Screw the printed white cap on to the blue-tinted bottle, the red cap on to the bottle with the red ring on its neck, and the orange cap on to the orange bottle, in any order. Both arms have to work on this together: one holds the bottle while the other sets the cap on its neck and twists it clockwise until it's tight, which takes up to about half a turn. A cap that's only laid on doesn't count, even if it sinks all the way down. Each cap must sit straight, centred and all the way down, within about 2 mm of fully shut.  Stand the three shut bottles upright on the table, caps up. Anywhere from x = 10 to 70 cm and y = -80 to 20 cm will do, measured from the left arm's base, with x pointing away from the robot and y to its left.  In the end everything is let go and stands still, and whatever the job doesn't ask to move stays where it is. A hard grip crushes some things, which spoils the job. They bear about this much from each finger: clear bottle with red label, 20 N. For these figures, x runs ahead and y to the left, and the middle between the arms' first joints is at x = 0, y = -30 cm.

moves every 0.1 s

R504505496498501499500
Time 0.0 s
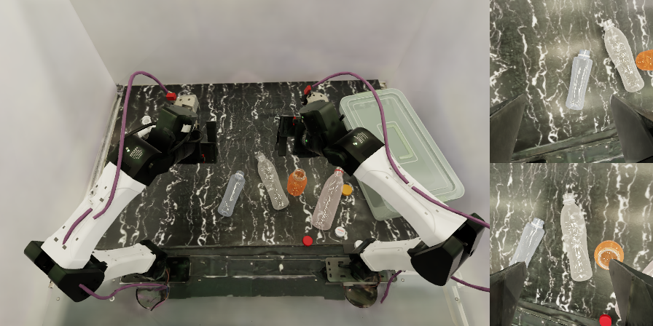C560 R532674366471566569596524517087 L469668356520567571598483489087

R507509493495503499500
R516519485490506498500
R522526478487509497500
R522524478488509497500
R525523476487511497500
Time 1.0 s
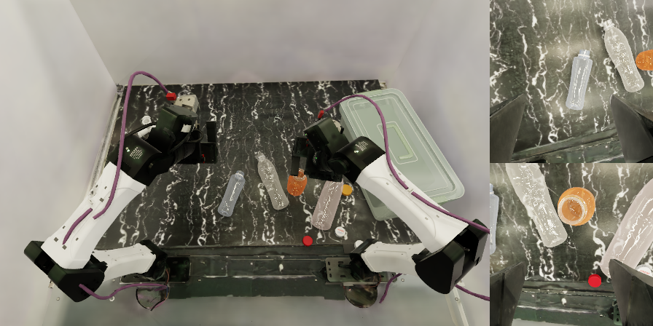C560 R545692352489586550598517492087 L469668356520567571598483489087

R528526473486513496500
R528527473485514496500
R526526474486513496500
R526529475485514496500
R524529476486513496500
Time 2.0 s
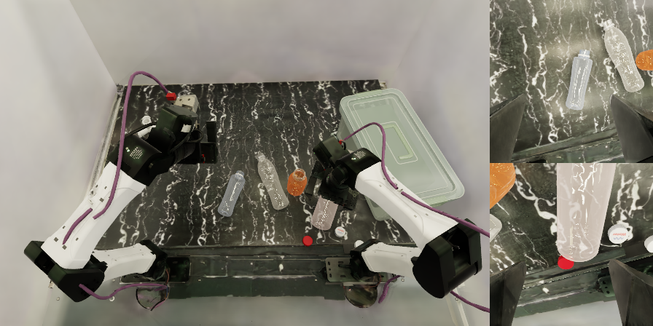C560 R560712338507597523593502464087 L469668356520567571598483489087

R507515495495505498500
R505512497496504499500
R503510499497504499500
R503510501498504499500
R503511500498503499500
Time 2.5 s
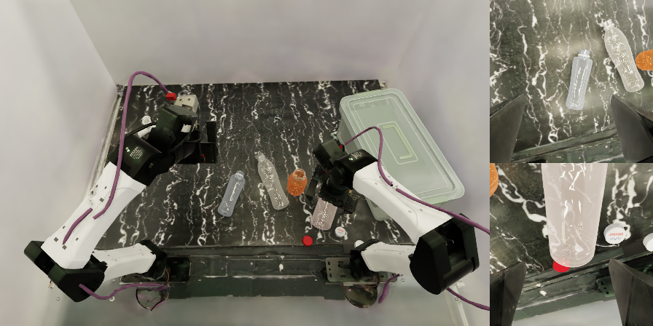C560 R562716337509598519592499461087 L469668356520567571598483489087

R503511500498503499500
R503508501498503499500
R502505501
R502503501
R502502500
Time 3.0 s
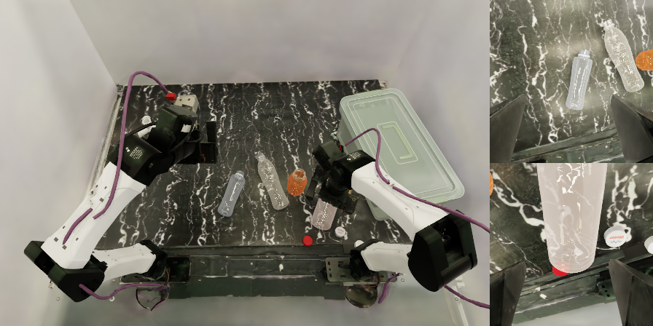C560 R562718337510598518592498460087 L469668356520567571598483489087

R502502499
R502502499
R502502499
R502501499
hold
hold
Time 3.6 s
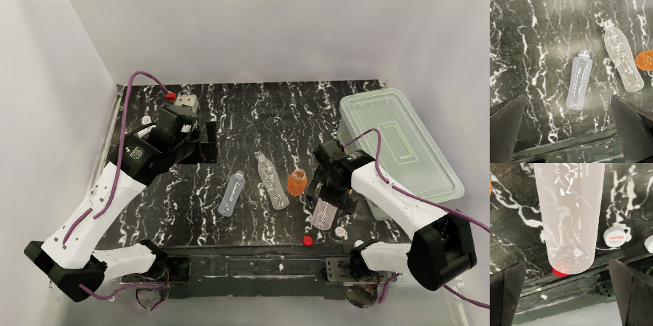C560 R562718337510598517591498458087 L469668356520567571598483489087

hold
R502512500
R503523500500499500500
R504536502
R503541507
R500537514504497501500
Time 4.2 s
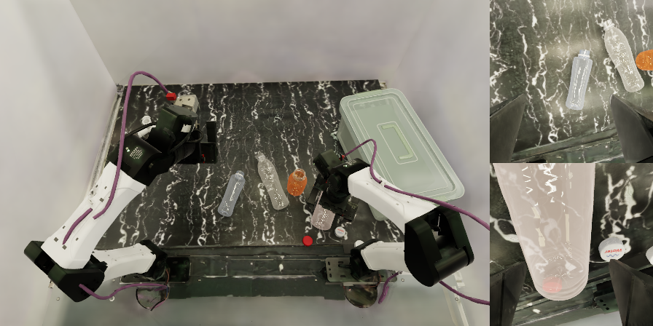C560 R565730335513598513590494457087 L469668356520567571598483489087

R498532517505497502500
R496518517506496502500
R495508515506497502500
R495500512505497502500
R497499508503497501500
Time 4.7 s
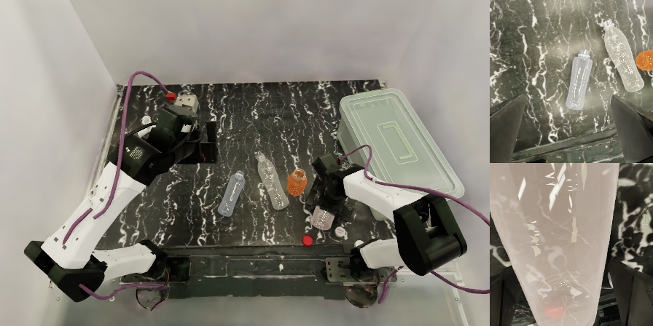C560 R565736338511598516590496457087 L469668356520567571598483489087

R498499505502497501500
R499499503501497500500
R499499503501498500494
R499499502501499500494
R499499501500499500489
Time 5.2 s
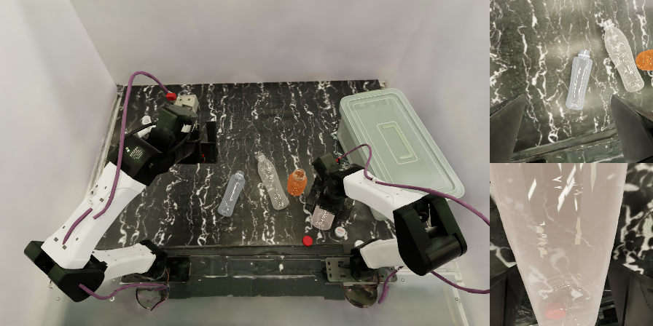C560 R565736339511598517591497459080 L469668356520567571598483489087

R499499501500499500489
R499499501500500500489
R499499501500500500489
R499499501500500501489
R499499501501500501489
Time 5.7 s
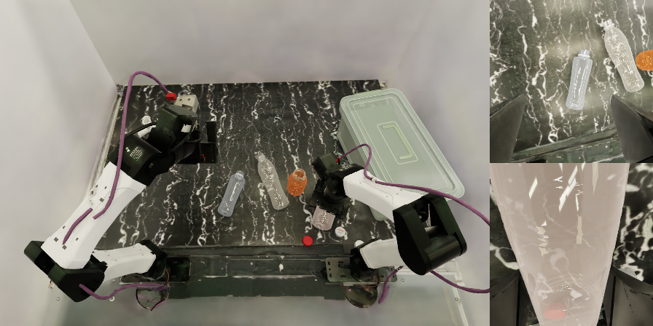C560 R565736339511598517591497459062 L469668356520567571598483489087

R499499501501500501489
R499499501501500501489
R499499501501500500489
R499499501501500500494
R499499501501500500494
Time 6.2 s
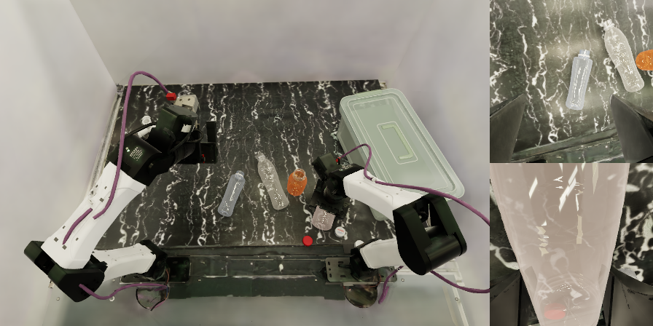C560 R565736339511598517591497460061 L469668356520567571598483489087

R500493501501501500494 L503500502501500497500
R500487501501501500504 L506501503501500495500
R499474502501499502500 L513501508502501489500
R498462503500497504500 L519498513505501482500
R495454506500492508500 L526495518507501475500
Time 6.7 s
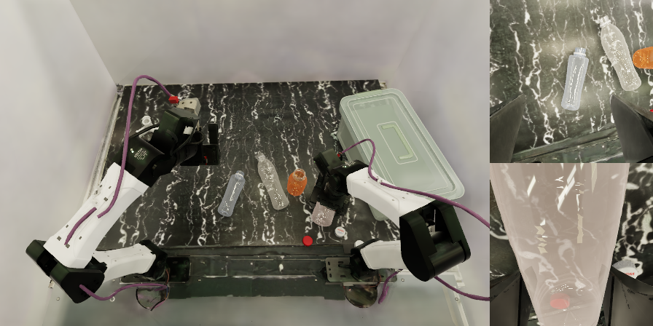C560 R563729341507598520592502461061 L471673357524568570597478488087

R494453507499488511500 L530492521509501471500
R496469500497489508500 L526486519509501476500
R492472502497485509500 L529483521509502475500
R488472506498482512500 L531482522510502473500
R490476507499485510500 L524485518508502477500
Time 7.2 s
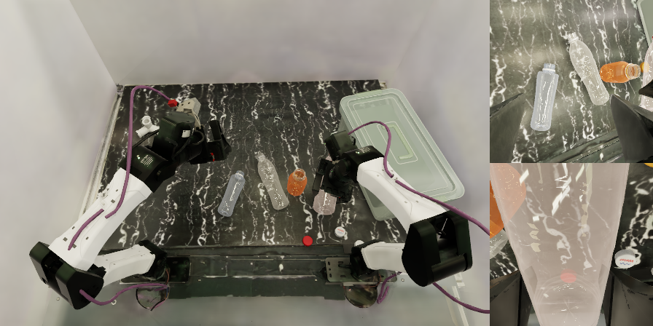C560 R560716346491597523595515473061 L479676362539558572589456487087

R486474514502484512500 L526486518508503476500
R483476514502481513500 L529480521510504473500
R479472521504478515500 L534482524511506470500
R477469527507477516500 L536484524511507469500
R475469527509476516500 L538481526511509469500
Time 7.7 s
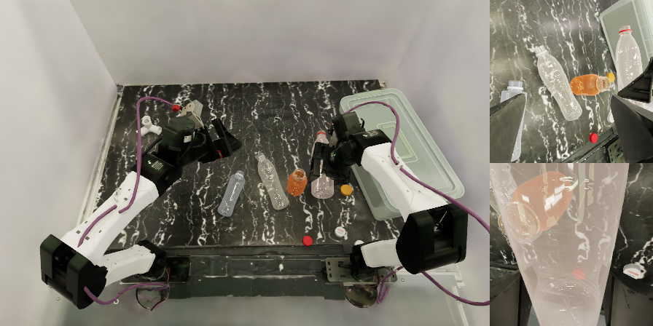C560 R555707355472592526595531494061 L488679367555543572574435482087

R474470526510476517500 L539480526512510468500
R474470527512476517500 L539477526513512468500
R473470529513476517500 L539475525513513468500
R473469531516477517500 L539472524514515469500
R472468533518477517500 L539470522515516470500
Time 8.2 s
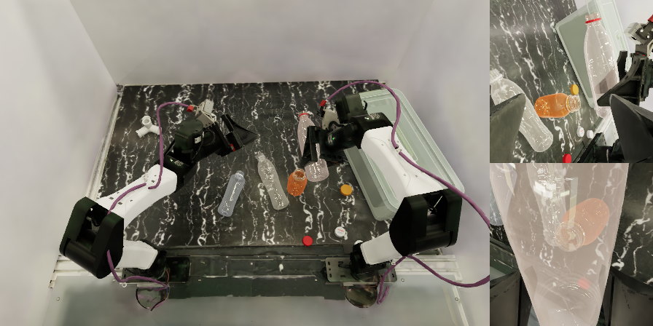C560 R548698364452584526587545519061 L500683376571524567552419474087

R474468533519478516500 L537469520516517471500
R475469531519479515500 L534468516516516474500
R479474525516483513500 L526466511515514478500
R482478520514485511500 L522459509515511481500
R485480517512488510500 L519453507516510483500
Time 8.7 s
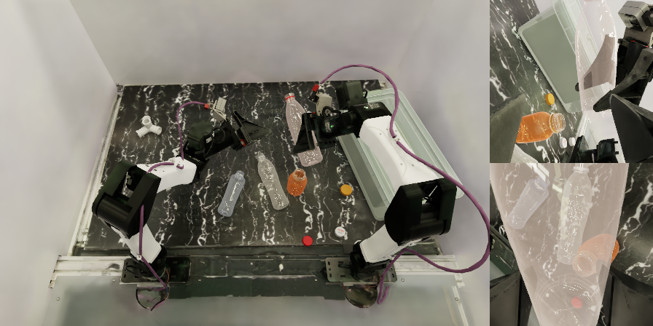C560 R541690373435571528575551543061 L512686383583504556528410465087

R487480517512489509500 L518457507515508486500
R488482516511491508500 L516466505512508489500
R489484514510492507500 L514474503509507491500
R491486511508493506500 L509477501508505493500
R492487511507494506500 L509478501507504494500
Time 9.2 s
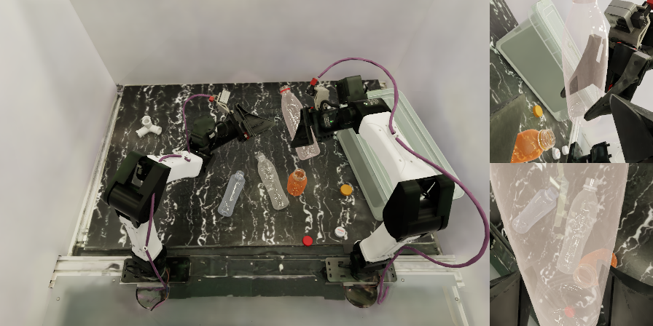C560 R538687377429565529568550554061 L517680387586491551516411457087

R492488510506494506500 L510478501507504494500
R492487511507494506500 L512479503507504494500
R492487511507494506500 L511481503506503495500
R493489509506495505500 L508483502506503496500
R494490508505496504500 L505482500506502496500
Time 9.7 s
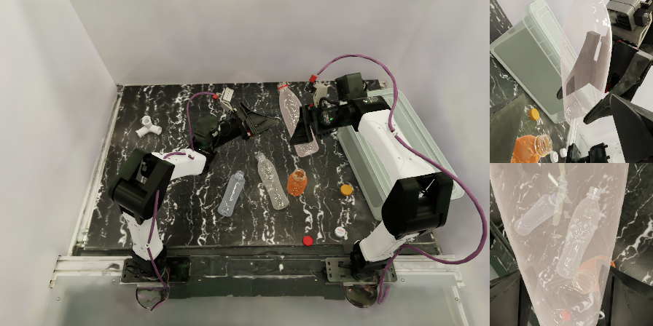C560 R537685378427562528564550558061 L520679388587489549513411456087

R495491506504497504500 L504482500506502496500
R495492506503497504500 L503483500505502497500
R495492505503497504500 L503484500505502497500
R496492505503497504500 L503484500505501497500
R496493505503498503500 L503486500505501497500
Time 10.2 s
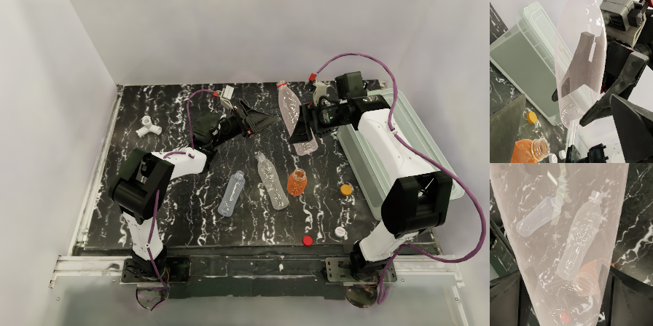C560 R536684379425560528562550560061 L520676388587486548511413453087

R498495503502499502500 L502492499503501498500
R498498502 L501496499
hold
hold
hold
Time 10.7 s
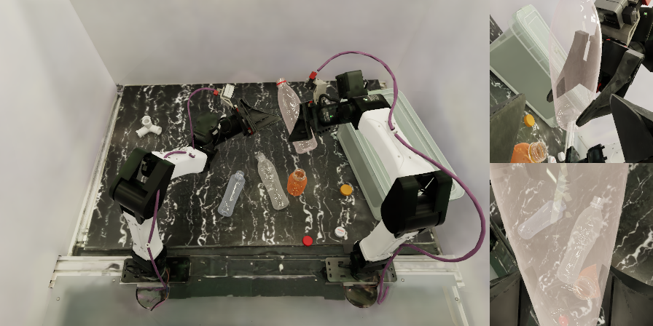C560 R535683380424558528561550562061 L521674388587483546510413451087

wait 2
L510496505
L521492510
L528491513499500501495
L528497514497500502495
L522505515496498503500
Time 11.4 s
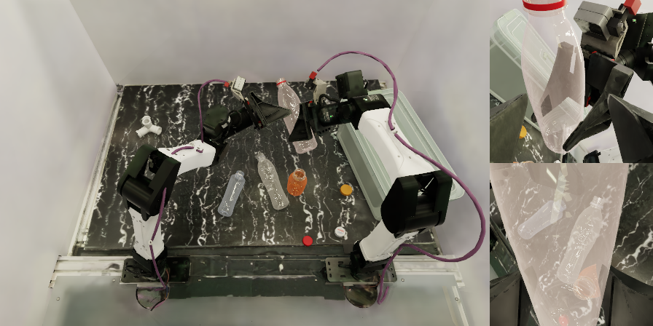C560 R535683380424558528561550562061 L529669389588480542505415448083

L516508516495497504500
L510509512496497503500
L508507510497497503500
L507507509498497503500
L508507510498497503500
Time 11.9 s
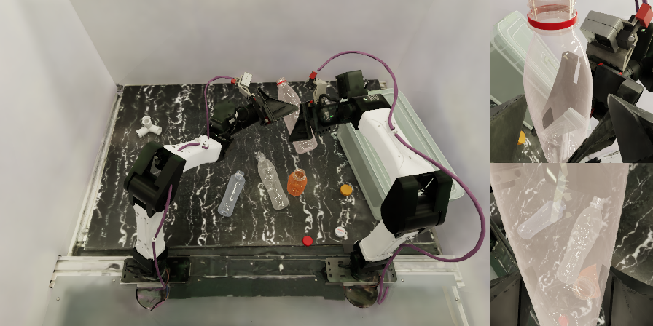C560 R535683380424558528561550562061 L533668392588481543506414449083

L509507510498497503500
L509508509498497503500
L508508510498497503500
L506508509498497503500
L503508508498497503500
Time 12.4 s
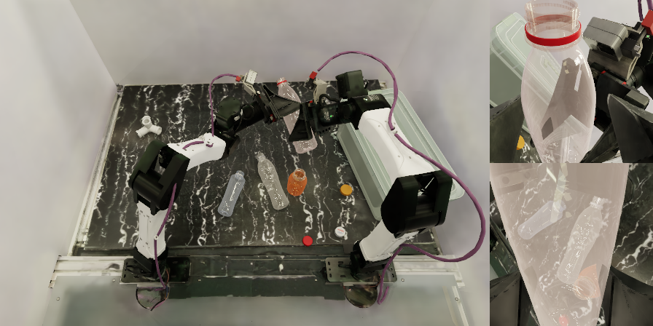C560 R535683380424558528561550561061 L537668394588481543506414450083

L501508507498497503500
L500508506499497503500
L500508505499497503500
L500508505499497503494
L500507505499497503494
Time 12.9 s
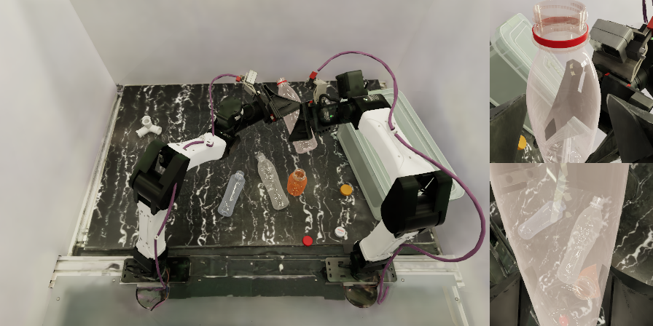C560 R535683380424558528561550561061 L537669394588482544507414450081

L500505503499498502489
L500503502500499501489
L500501500500500500489
L500499500500500500489
L500499500500500500489
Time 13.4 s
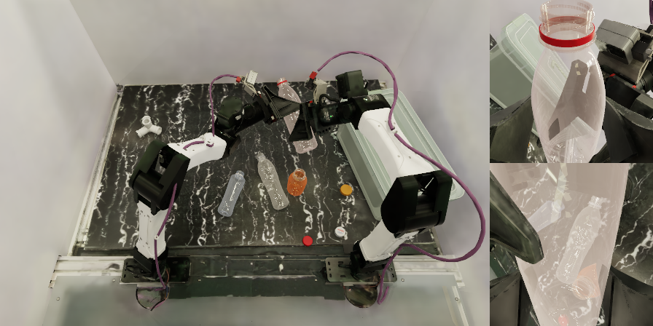C560 R536683381424559529562550561061 L537670395588484545510413451062

L500500500500500500489
L500500500500500500489
L500500500500500500494
L500501500500500500494
L500501500500500500494
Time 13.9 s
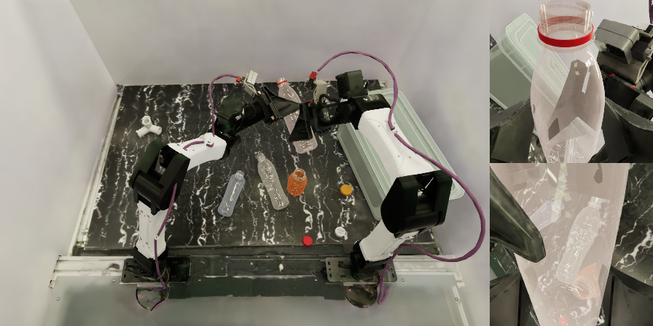C560 R536683381424559529562550561061 L537670395588484545510413451060

L500501500500500500504
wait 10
R500499499500499501520
R500499499500499501520
R500499499500499500516
L499498499
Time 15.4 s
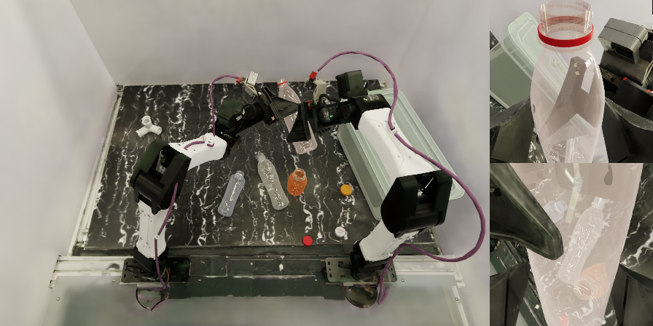C560 R535683380423558528560551561080 L537671395588485545510413451060

L499496499
L499496499
L499496499
R505497500 L499496499
R509493499 L499496499
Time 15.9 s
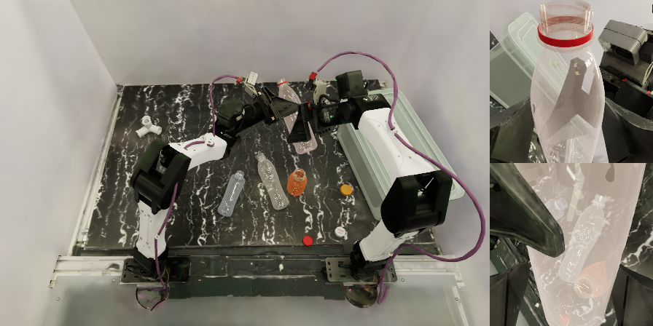C560 R535683379423558527560551562080 L537671395588485545510413451060

R520486495 L500496498
R529480491 L500496498
R534478481500497497500 L499496499
R533478471500493495500 L499497499
R525487457500486490500 L498497499502499500500
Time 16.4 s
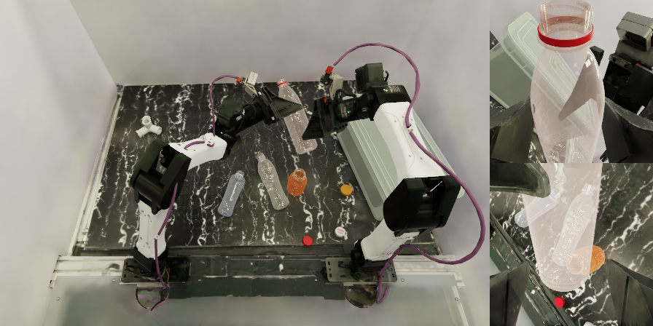C560 R546676378426561528562547563080 L537671395588485545510413451060

R520499447498482487500 L496498499504497501500
R512504455498485489500 L496498499504497501500
R510511455498484487495 L493499499509494503500
R508516456500483485495 L490497499513491505500
R506515462501486486500 L490495499513491504500
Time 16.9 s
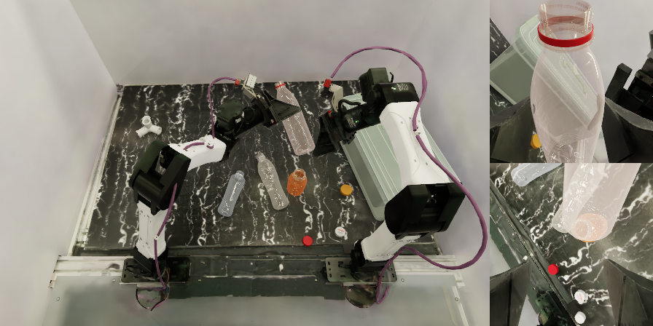C560 R550677364429569514554540574075 L536674396586487549517416448060

R503522457501484484494 L489493499516489505500
R504527455500483483495 L488494499519488506500
R505525464499486485500 L489496499516490506500
R505527463500485484495 L489498500517488507500
R505530463501484483495 L488498501519486508500
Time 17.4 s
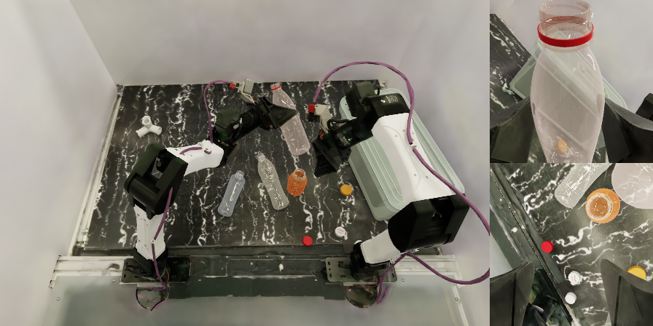C560 R549684352439579503544531584068 L532675396581485557530428438060

R505527468500487485500 L490497500515489507500
R504526468502485485495 L489497500517488508500
R505527470504484484495 L488497502518486509500
R504535464504480481492 L486501501520484512500
R503536463506479480495 L486503501520483513500
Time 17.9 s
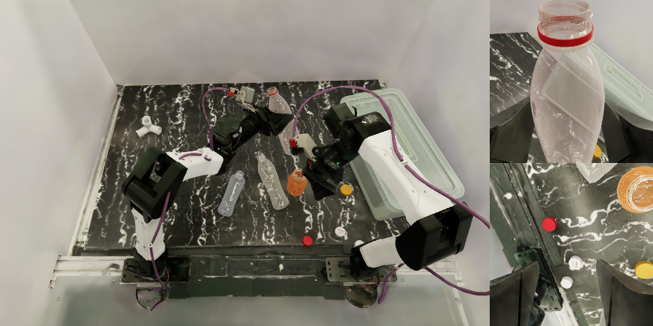C560 R547693337453588491527524593059 L529679396574484565548444432060

R504536468508479481494 L486502502521483514500
R504537471509479481500 L485502503521482515500
R504537474510480482500 L484502504520481515500
R504537477510480482500 L484502503520481516500
R504538479511481483500 L484502503519481516500
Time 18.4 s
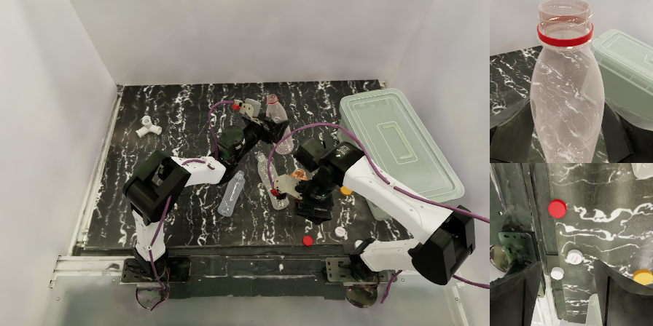C560 R546704324472595486501515599055 L526683396566484574567468433060

R504538481512481484500 L484502503519481517500
R504539483512481484500 L484503503517481518500
R503539486513482485500 L484505503516481519500
R503539492512484487500 L484509504515481520500
R504541495512486488500 L484512504514481520500
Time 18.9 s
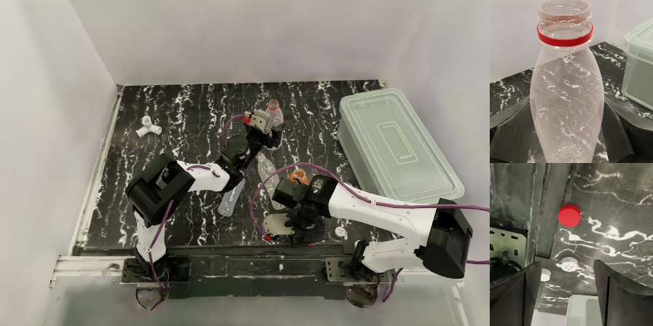C560 R545717314491599491471507596055 L522684396554481582583496444060

R505536501510492490500 L484516504513481521500
R505530503508495492500 L486522504511481522500
R505519506507499495500 L487527504509481524500
R506513505505501496500 L487528504508481524500
R508509503504501497500 L486526504507481525500
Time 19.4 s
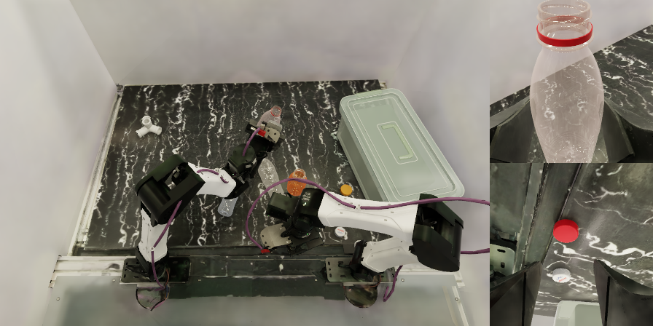C560 R544725314497600496462503593055 L518688397540480589590528466060

R509507501503502496500 L486524504507482524500
R510507501503502496500 L487522504507482524500
R510507501503502495500 L488520504506482524500
R509506500502501496500 L490518504506483523500
R506503500502501497500 L492513504505484521500
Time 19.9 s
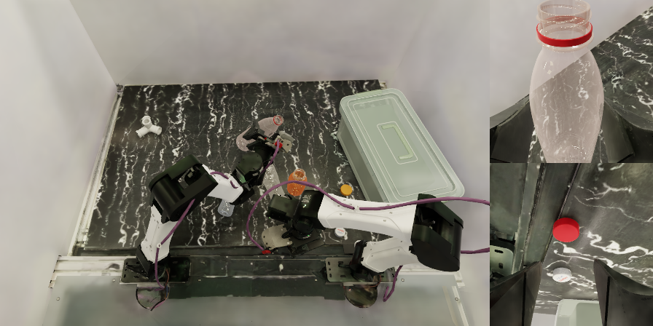C560 R546727314500600498463502593055 L514695397528483595582555486060

R503502500 L494509503505487517500
L494508503504488515500
L495509503503489515500
L496509503502490514500
L497510503502492512500
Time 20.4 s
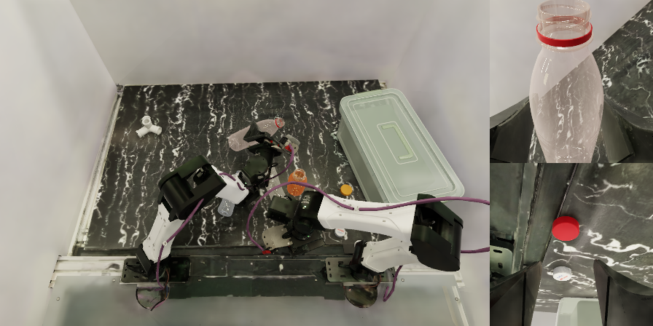C560 R546727314501600499464501593055 L512697397518484597571570499060

L498509502501493511500
L500508502501495507500
L501506502500497504500
L503504501
L503504502
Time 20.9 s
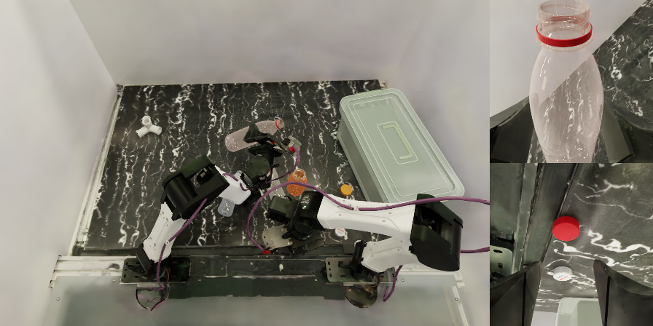C560 R546727314501600499464501593055 L511698397514484598566575503060

L504504502
L504504502
L504504501
L502505500
L502504500
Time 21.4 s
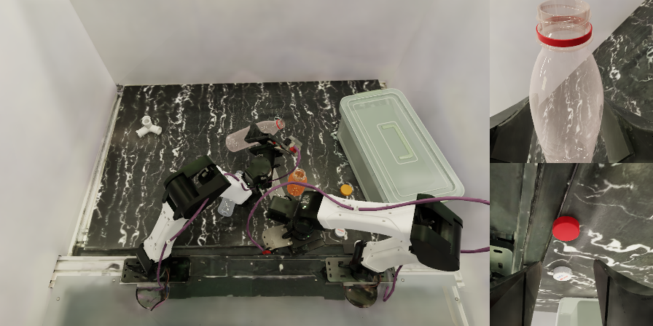C560 R546727314501600499464501593055 L511699398514484598566575503060

hold
hold
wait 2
R500507499
R499515498
R499524498
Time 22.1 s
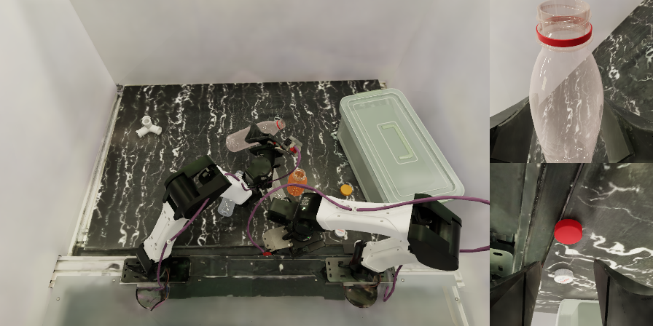C560 R547730313503600499463502593055 L512700398514484598565576503060

R497530499
R494527501501501503500
R492524503502501504500
R490513504502501505500
R491506504502501505500
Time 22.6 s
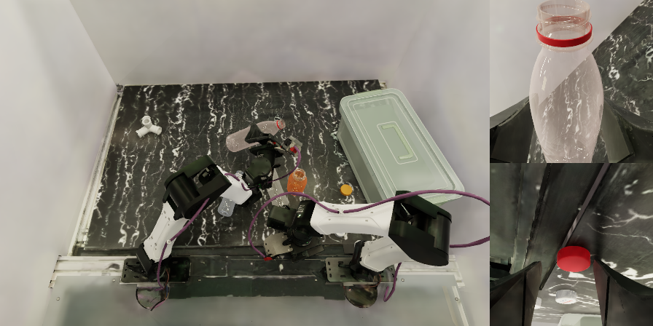C560 R548738313504600498463503593055 L512700398514484598565576503060

R500500500500500500500
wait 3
R497500501501500501500
R494499502501501503500
R491499503502501504500
R492500503501501504500
R492500503501501504500
R493500503501501504500
R493500503501501504500
R493500503501501504500
R493500503501501503500
R493500503501500503460
R494500503501500503460
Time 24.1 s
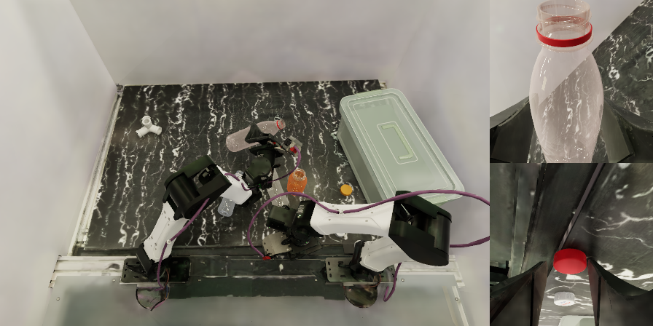C560 R547738313502600500464501593037 L512700398514484598566576503060

R497500501500500502460
R499500500499500501471
R499500499499500501471
R499500499499500501471
hold
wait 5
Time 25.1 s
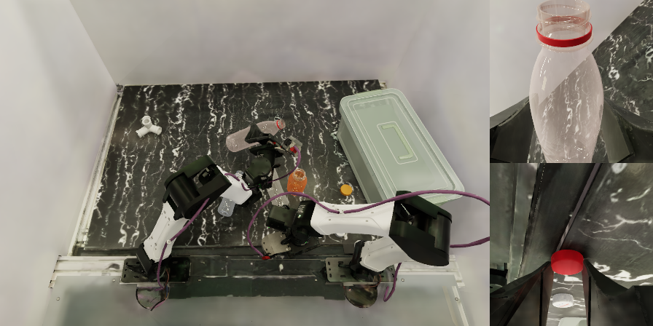C560 R546738313501600500464500593030 L512700398514484598566575503060

hold
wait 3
R501495500
R502490501500500499490
R505476502500501500490
R510463505500501500490
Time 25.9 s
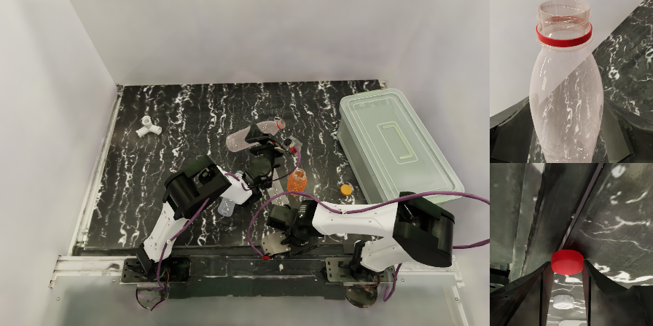C560 R545736313497600499464500593030 L512700398514484598566575503060

R518449514498501503490
R527441520495501504490
R535441528492500505490
R539442529490497505490
R535446532490493507490
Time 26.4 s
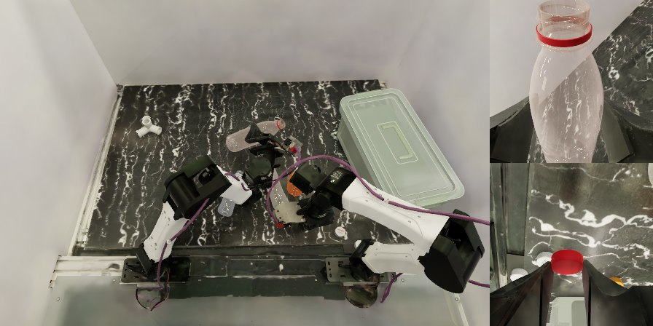C560 R552716326482598497473498596030 L512700398514484598566575503060

R530447533490491509490
R522450535491489511490
R517452537491489513490
R511455537494489514490
R507456537497490516490
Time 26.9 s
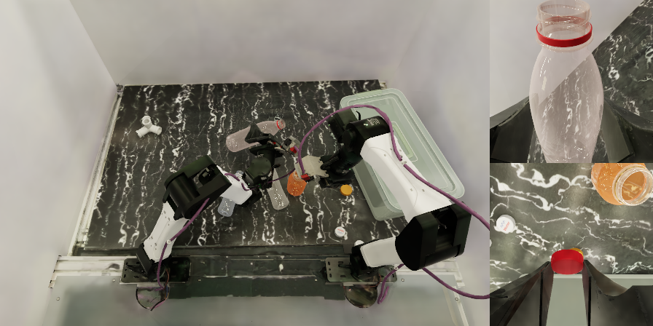C560 R559699346467594495471495596030 L512700398514484598566575503060

R502457537502491517490
R499458539506492518490
R495463535507493516490
R491468532506494515490
R489473529505495514490
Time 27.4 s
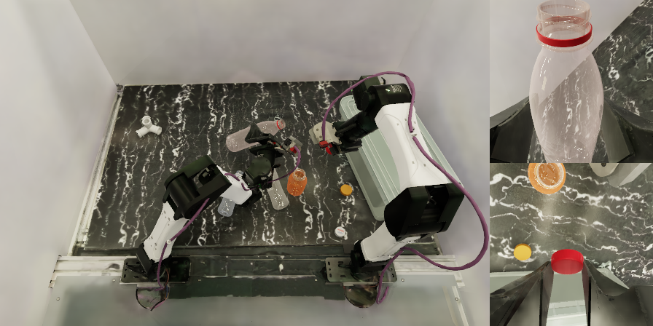C560 R560685366448585504467476591030 L512700398514484598566575503060

R486476529503497513490
R484478530502498513490
R481479530501498513490
R475484528499499513490
R470488526497500512490
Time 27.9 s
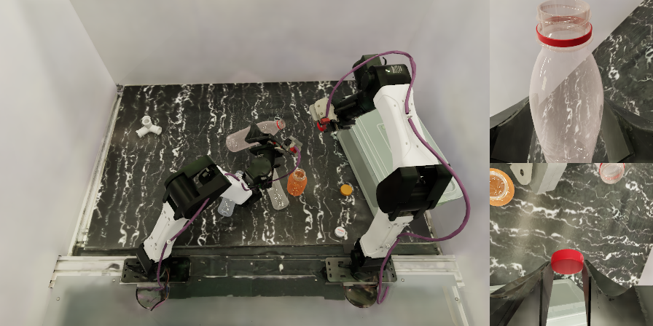C560 R553677382435575510469462587030 L512700398514484598566575503060

R467491522496501512490
R466496516496501510490
R467499511496501508490
R471500507497501507490
R476502506496502505490
